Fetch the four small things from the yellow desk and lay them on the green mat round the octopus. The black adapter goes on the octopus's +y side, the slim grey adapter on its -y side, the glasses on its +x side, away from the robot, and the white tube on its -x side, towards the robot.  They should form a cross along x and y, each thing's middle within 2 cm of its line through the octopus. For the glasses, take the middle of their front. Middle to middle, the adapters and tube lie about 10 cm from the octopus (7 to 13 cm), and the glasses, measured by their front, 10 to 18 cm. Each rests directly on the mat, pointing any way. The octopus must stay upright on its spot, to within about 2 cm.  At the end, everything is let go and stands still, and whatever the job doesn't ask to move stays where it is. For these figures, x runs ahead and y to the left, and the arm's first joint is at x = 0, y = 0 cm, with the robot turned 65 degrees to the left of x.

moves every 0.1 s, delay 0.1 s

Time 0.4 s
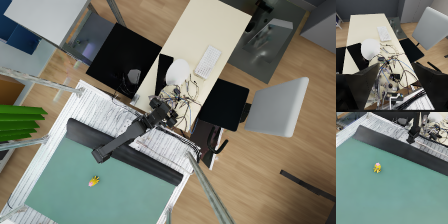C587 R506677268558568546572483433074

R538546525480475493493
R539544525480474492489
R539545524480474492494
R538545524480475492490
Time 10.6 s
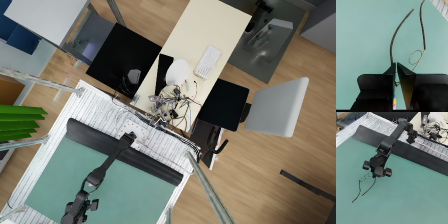C587 R344724092469592476405470508002

R497525498507500504499
R497518498506500504499
R498509500503500503524
R500502500501500501524
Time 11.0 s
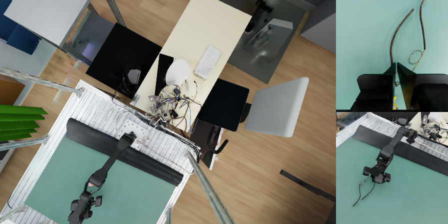C587 R343734092464592485407464505006

R500501500500500500519
hold
hold
hold
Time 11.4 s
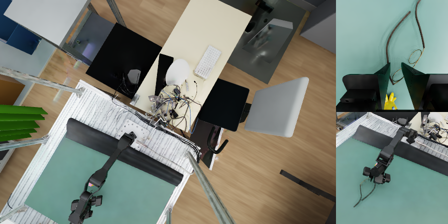C587 R343734092464592485407464505025

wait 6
R504490502
R508479504
R514461512
R518449519
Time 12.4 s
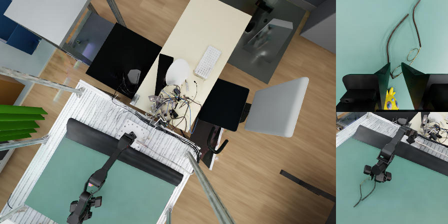C587 R345728093464592485407464505025

R534451524500497500500
R548458526500494500500
R564478525500489499500
R571493522500486499500
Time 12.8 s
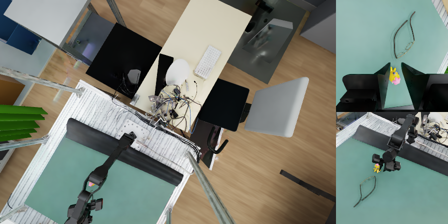C587 R360709102465592483407464499025

R574502522500483498500
R575502524500482498500
R573501527499481497500
R573501529499480497500
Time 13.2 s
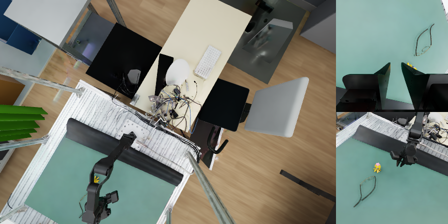C587 R393708113473593474409466475025

R572502532499478496500
R571502534500476496500
R569502537500475496500
R569501538500474495500
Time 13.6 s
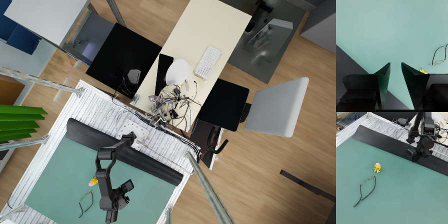C587 R418708125486593467418471451025

R567501542500472494500
R566501544500470495500
R564501548501468495500
R562501550502467494500
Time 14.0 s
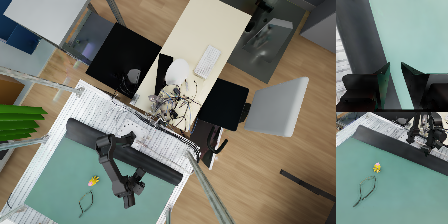C587 R448708144509594466446476419025

R559500552502467494505
R557500553502466494505
R554500556502465494500
R551500557503465494500
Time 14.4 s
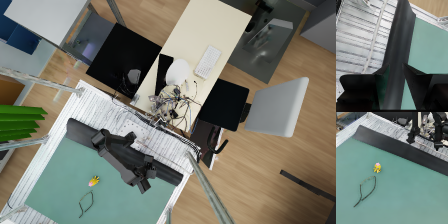C587 R468708162529593477481482403029

R548499559503466495500
R547499560503466495500
R546499564503466495500
R544499566504466496500
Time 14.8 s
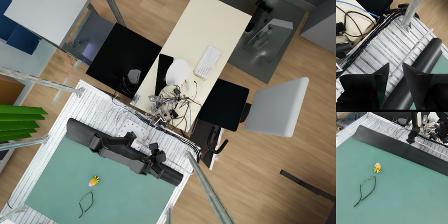C587 R487708186542591498527486405029

R541498569504468496500
R539498569504469496500
R536498571504471497500
R534498571504472497500
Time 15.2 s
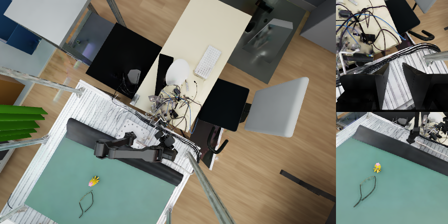C587 R504708213542588523565488425029

R530498573504474498500
R529499574504475498500
R527497574504477498500
R525498574504479499500
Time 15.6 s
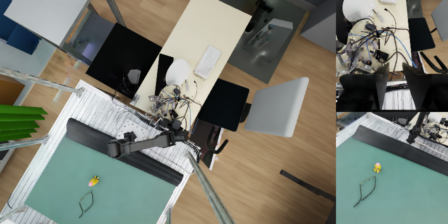C587 R516708242533585541587490452029

R522497575503481499500
R521497576502482499500
R519500575502483499500
R519504573502485499500
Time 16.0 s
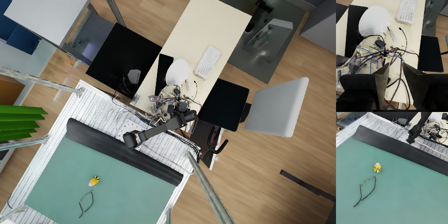C587 R525708272521583552597490477029

R520516567501488499505
R520527562500491500505
R520539547500494500500
R520545535501496500500
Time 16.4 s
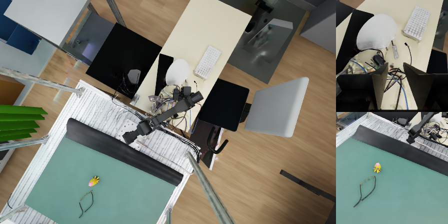C587 R534719300512582556599490494034

R517539519
R511529512
R506513504
R502504501
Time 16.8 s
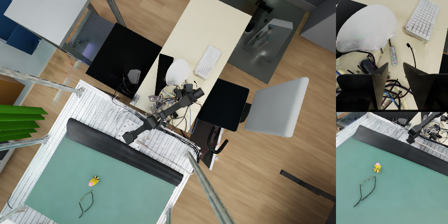C587 R538731305511582556599490495034

hold
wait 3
R501508504500502501500
R503517507500503502500
R504524509500504503500
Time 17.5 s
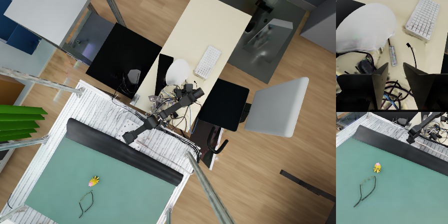C587 R539733306511582556599491493034

R504527509500505503500
R503522508500503501500
R503517507
R502513506
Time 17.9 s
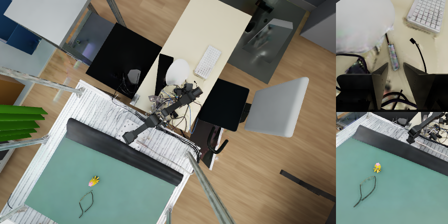C587 R540743309511582555599494488034

R502511505
R501506503500500500466
R501502500500501501466
R500501500500500500481
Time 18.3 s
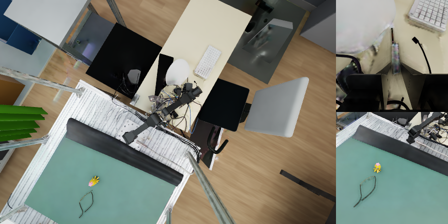C587 R540747311511582556599494489017

R501500500500500500487
R500501499500500500487
R500501500500500500487
R500490499501500499490
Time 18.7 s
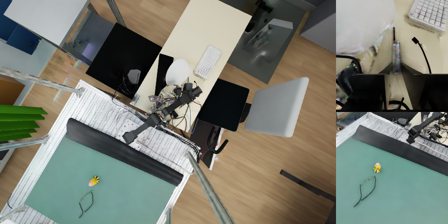C587 R540746311512582556599494488015

R499479499
R499462497502500497490
R500450494503500495490
R498443485503500495490
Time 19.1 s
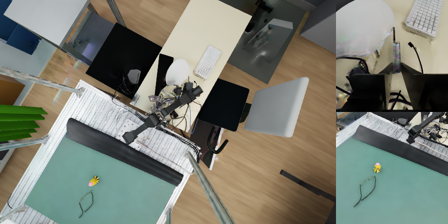C587 R540734310515581557599491488015

R495440479503500495490
R483450467502502497490
R471461458500503500490
R461480452498504503490
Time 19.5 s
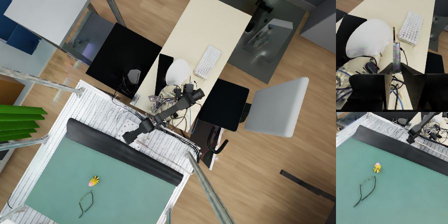C587 R536715300519578559598487486014

R457491451498504504490
R457497451498504504490
R459497454497504505490
R469496465498503503490
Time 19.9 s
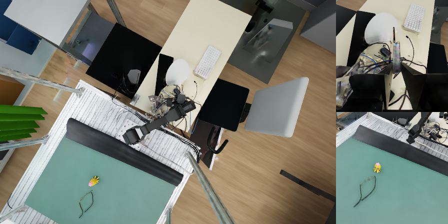C587 R518710278518582555598493480014

R478497476499502502490
R489499489
R497499497
hold
